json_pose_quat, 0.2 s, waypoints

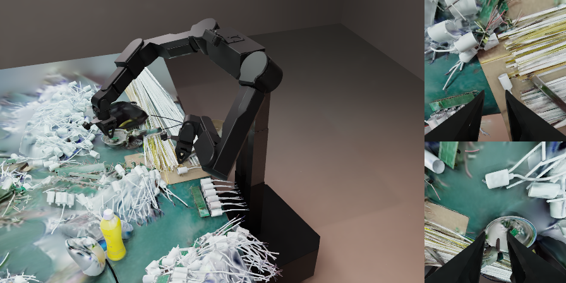R 579 -314 84, -7 8 -99, 22 -97 -10, 38. L 378 31 97, 26 -4 -96, -51 -85 -10, 37. Base. Camera 993 1414 1217, -40 -72 -56, -87 48 0
{"right": {"position": [0.579, -0.314, 0.084], "rotation": [0.046, -0.992, -0.115, 0.029], "gripper": 0.038}, "left": {"position": [0.378, 0.031, 0.097], "rotation": [0.015, -0.953, 0.271, -0.132], "gripper": 0.037}, "base": [0.000, 0.000, 0.000]}

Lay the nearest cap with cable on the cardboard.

{"right": {"position": [0.587, -0.294, 0.085], "rotation": [0.056, -0.983, -0.175, 0.004]}, "left": {"position": [0.383, 0.033, 0.104], "rotation": [0.040, -0.933, 0.332, -0.132], "gripper": 0.038}, "base": [0.000, 0.000, -0.001]}
